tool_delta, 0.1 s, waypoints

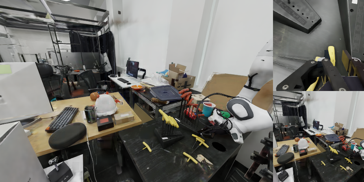R 447 523 545, -56 70 44, 61 0 79, 28. Camera 569, 0 36 93, 100 -1 0

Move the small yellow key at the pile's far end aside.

R502499507500500499499
